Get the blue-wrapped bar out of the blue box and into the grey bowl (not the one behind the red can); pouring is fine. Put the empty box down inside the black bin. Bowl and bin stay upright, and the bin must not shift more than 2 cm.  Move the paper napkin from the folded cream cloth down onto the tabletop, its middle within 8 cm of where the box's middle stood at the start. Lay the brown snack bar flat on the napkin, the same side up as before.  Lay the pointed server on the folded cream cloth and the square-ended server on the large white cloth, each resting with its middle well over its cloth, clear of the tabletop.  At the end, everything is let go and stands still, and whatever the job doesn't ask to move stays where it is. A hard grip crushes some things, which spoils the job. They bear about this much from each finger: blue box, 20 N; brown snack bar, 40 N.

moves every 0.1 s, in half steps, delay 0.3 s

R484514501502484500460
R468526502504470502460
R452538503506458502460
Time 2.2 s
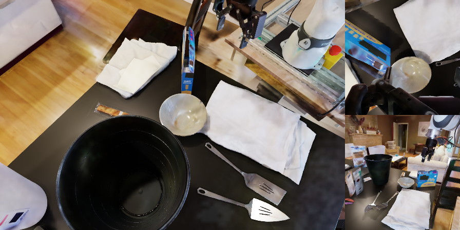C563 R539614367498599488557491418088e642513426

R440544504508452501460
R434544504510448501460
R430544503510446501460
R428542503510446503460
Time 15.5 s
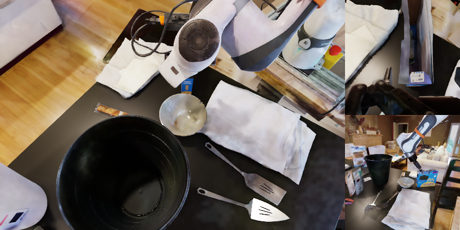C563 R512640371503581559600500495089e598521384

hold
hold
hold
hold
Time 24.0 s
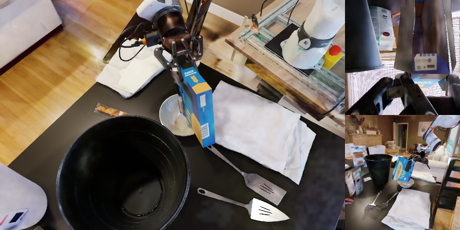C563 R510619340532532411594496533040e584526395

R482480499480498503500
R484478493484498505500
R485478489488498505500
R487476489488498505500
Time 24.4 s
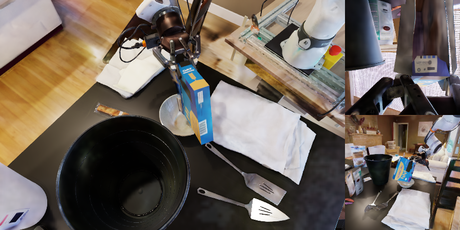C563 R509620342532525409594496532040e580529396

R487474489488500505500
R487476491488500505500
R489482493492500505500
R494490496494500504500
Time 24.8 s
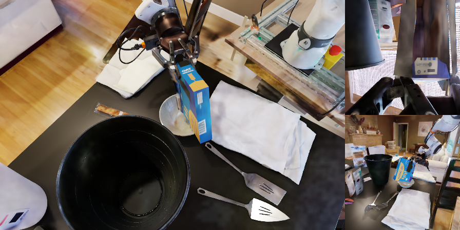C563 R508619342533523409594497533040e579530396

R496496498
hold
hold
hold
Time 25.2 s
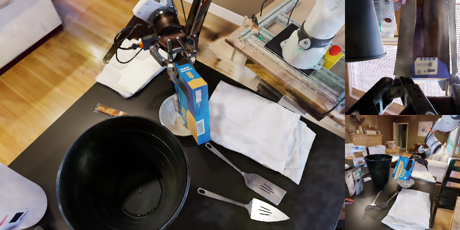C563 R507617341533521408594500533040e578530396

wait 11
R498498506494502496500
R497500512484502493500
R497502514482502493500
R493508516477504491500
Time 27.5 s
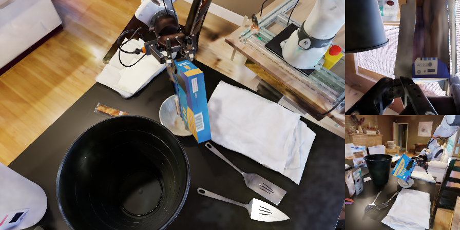C563 R506617345530503405595499530040e572536398

R500504498
R500504500
R500504502
hold
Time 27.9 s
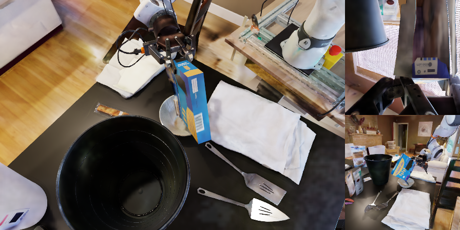C563 R506617344531503405595500531040e572536398

hold
hold
hold
R516474463510500503500
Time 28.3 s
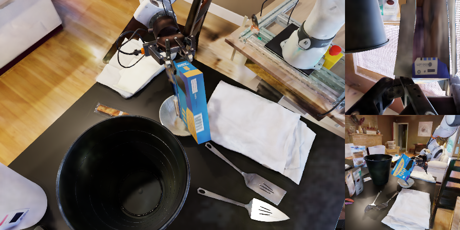C563 R506617344531503405595500531040e572535397

R527450426522500507500
R539422395533500512500
R554400376541502513500
R556372406545508511500
R552354444545516511500
R542344491543522509500
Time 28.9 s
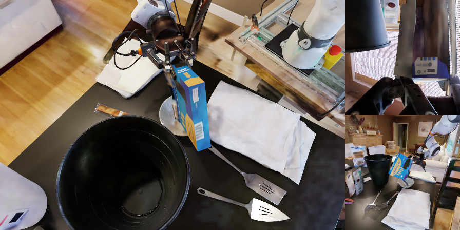C563 R506611332532514406595501532040e580529396

R533342518541526507500
R526346524539530507500
R521354517539532507500
R501370486536536506500
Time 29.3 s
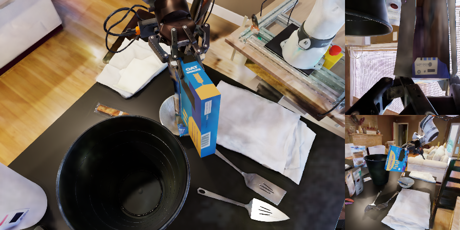C563 R509588324525537411596501528040e600517401

R481384457534538504500
R462424434524536500500
R447462423518532499500
R437492422514530499500
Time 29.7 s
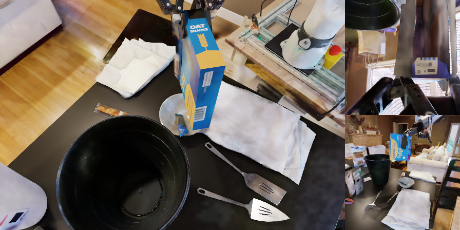C563 R508565324509554417599501512040e615511409

R446510443510522497500
R442514442508520497500
R438512438508522497500
R431508428506524500500
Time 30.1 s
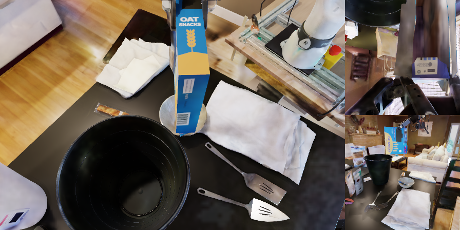C563 R502558313498560420600502498040e616511407

R446506439506520500500
R446508435506520500500
R441506434506522500500
R433504426506524500500
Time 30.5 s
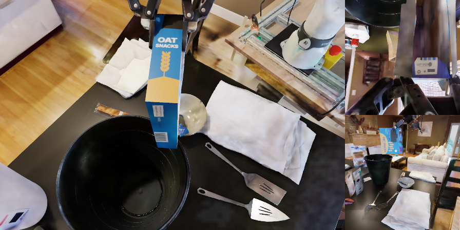C563 R495559304491561421599501489040e611513402

R444504440504520500500
R441506434504520500500
R437508432506522502500
R431508424506524502500
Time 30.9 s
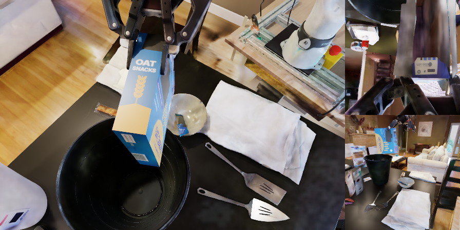C563 R488559295485562423598500481040e606515396

R444506436504520502500
R448526437504518502500
R448546443504518502500
R448560443504518502500
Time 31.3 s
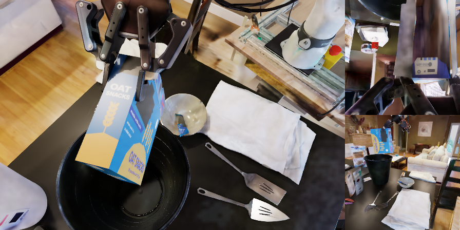C563 R481560286478564426596500472040e601518389

R459578455504514502500
R470588468502510502500
R481592481502508502500
R489566489498506502500
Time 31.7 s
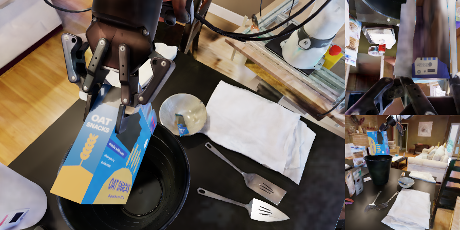C563 R475567280475565428594500467040e596522383

R496566496
R500572500
R502586504
R502572506
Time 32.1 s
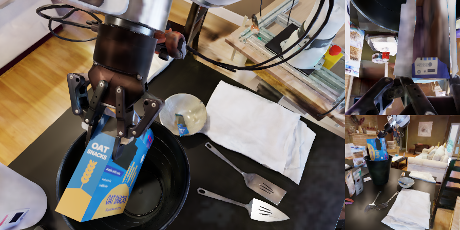C563 R472581276473566430593500464040e592526378

R502576506
R502578506
R504588506
R502572506
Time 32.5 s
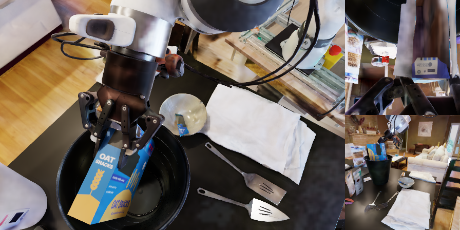C563 R472592276473566430593499464040e590528377

R502578506
R502578506500502506500
R502582506500502506500
R503570508
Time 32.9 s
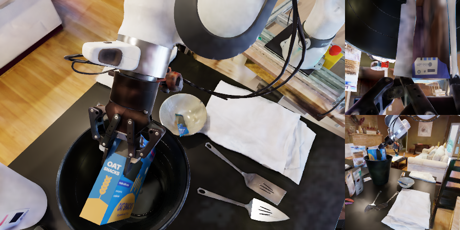C563 R472604276473566429593499464040e588531375

R503562508
R503552508
R502544506
R505534508
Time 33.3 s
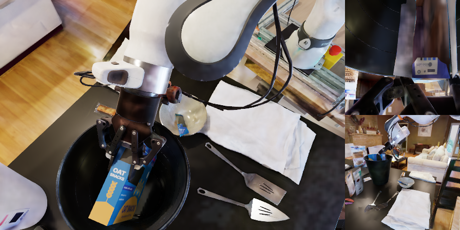C563 R472615276473565429593499464040e585534374

R503528508
R503524508
R503524508
R502526506
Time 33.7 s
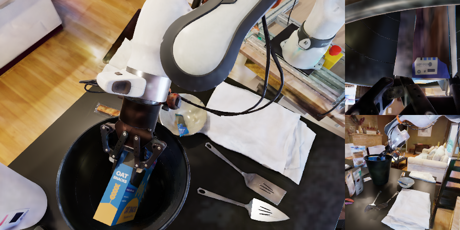C563 R472620276473565429593499464040e583536373

R502526506
R502526506
R502522506
R502516506
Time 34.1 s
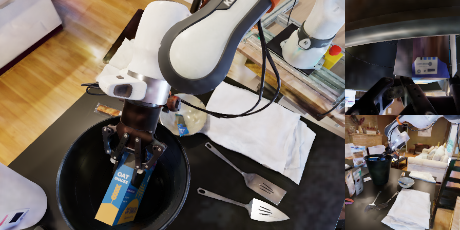C563 R472623276473565429593499464040e583537372

R500510506
R500506506502502504526
R500506506502502504526
R502506506502502504524
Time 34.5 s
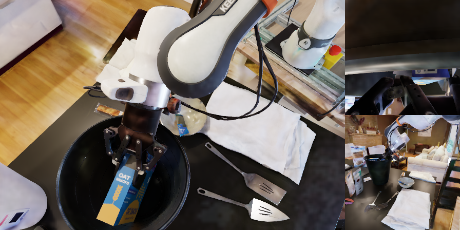C563 R472625276473565429593499464040e582537372

R504506506502502502514
R506506504
R506502504
R504500502
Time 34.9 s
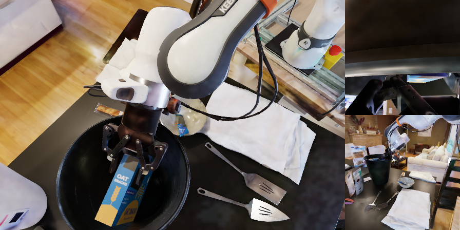C563 R472625276471565429593501463067e582537372

R504498500
R504496500
R504496500
R502496502
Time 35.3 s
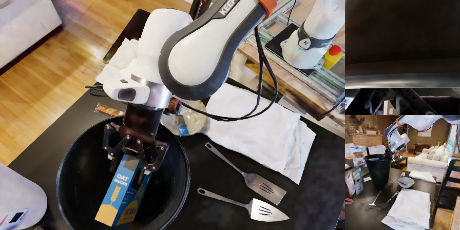C563 R472626276471565430593501463067e582537372

R502498504
R500498504
R500498504
R502496502
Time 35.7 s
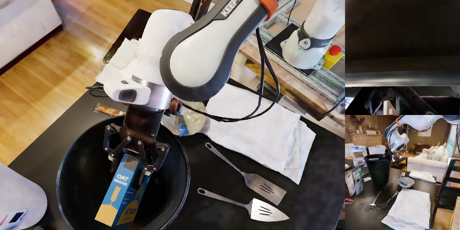C563 R472626276471565430593501463067e582537372

R502498502
hold
hold
hold
hold
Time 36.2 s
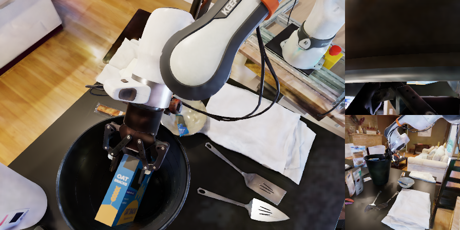C563 R472626277471565430593502463067e583537372

hold
R514464529
R526428558
R533388578
R542360583
R540386592508500493474
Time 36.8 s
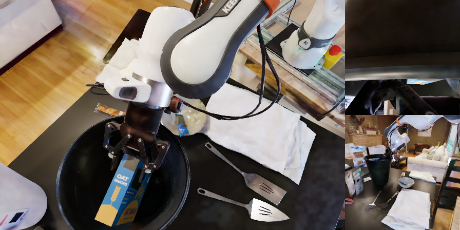C563 R472624279470565430593502462067e585534374

R537426600515502489474
R531466602519504485477
R525494575517502487487
R517512573519504487500
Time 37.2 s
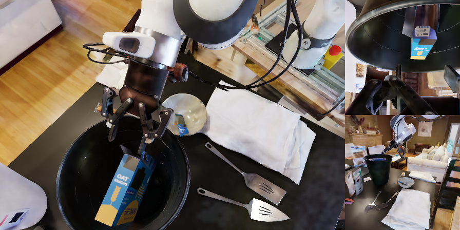C563 R475604291469566431592502461053e593525382

R513522575521504487500
R508526586525506484500
R507520572519504487500
R505516574521506487500
